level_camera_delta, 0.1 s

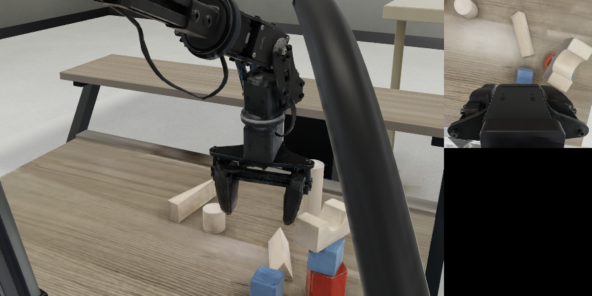R 38 263 484, 2 99 11, 95 1 -31, 52. Camera 378, 0 39 92, 100 0 0

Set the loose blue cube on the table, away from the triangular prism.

R503511497494506501500
